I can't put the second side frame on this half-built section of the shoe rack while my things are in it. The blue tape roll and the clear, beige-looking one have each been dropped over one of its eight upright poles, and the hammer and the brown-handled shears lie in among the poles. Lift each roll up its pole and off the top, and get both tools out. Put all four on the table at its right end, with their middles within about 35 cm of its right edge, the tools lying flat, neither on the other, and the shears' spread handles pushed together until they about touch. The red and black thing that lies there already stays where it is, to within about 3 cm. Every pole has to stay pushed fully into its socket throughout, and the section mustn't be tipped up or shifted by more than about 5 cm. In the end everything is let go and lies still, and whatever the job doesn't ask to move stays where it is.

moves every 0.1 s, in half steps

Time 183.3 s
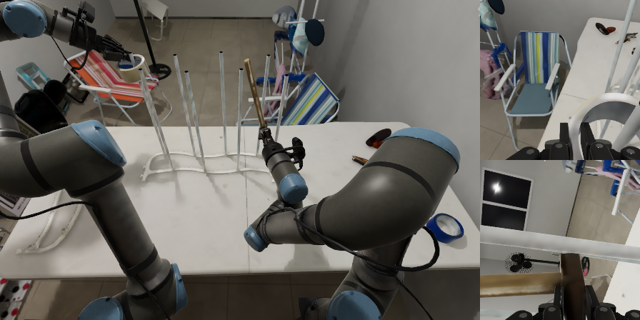C551 R524663414482523596525595482022 L409613452575560527533500406015

R497440421495468533490 L492364490503472492490
R492458399498464521490 L494370487503470492490
R494470390503462514490 L498378484503472492490
R518480392505464503490 L515404467502478497490
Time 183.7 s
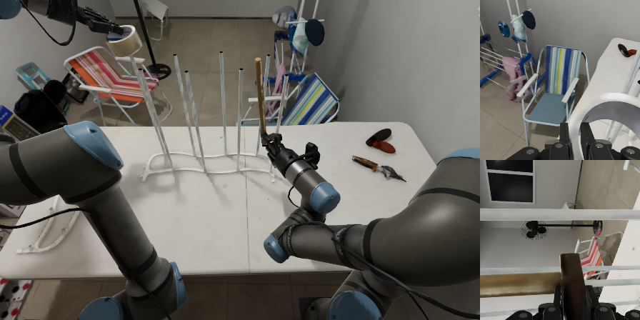C551 R523654395455519587513598486022 L409586449571556543551500414015

R542482401505468496490 L528428454498482499490
R585486426508480481490 L554456430495490504490
R609492445507490471490 L571468415494496506490
R637500471507500464490 L582480401494500508490
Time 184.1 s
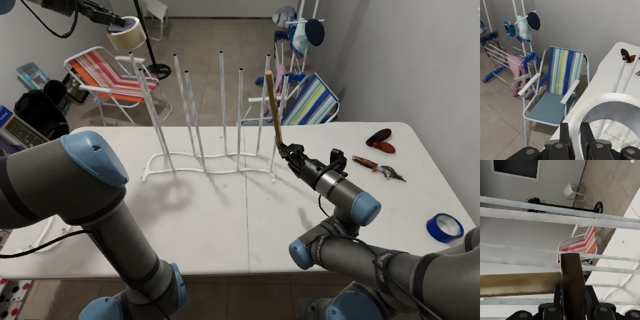C551 R539651382447521582526596492022 L419577436567558546556500417014

R645502481507506461490 L583480399494500508490
R651512489505512460490 L587486397493498510490
R650514491503514459490 L591488399492500509490
R649524493500518460490 L598498406493500507490
